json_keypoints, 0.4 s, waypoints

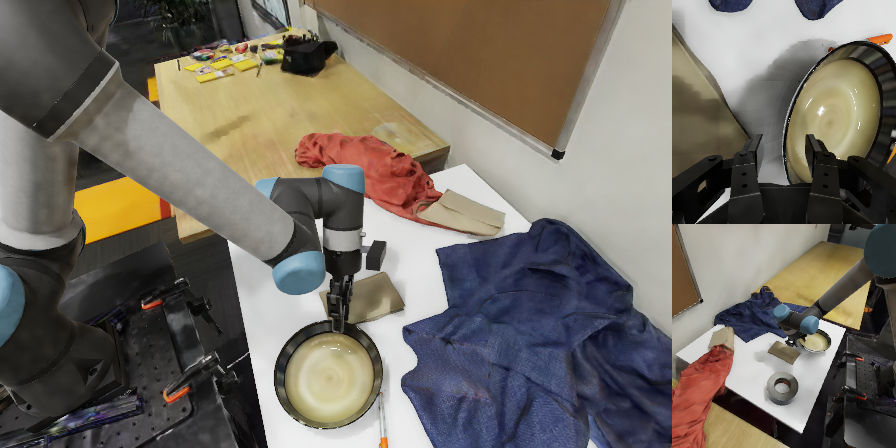R 458 -151 69, -34 -36 -87, -62 -61 50, 38. Camera 308 -492 711, 31 63 -71, 84 -53 -10
{"arm": {"points": [499.4, -108.4, 172.8, 476.0, -133.8, 54.3, 440.1, -168.7, 82.9]}}

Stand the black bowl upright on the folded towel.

{"arm": {"points": [488.7, -116.0, 151.1, 453.0, -152.6, 42.1, 440.7, -164.8, 52.1]}}
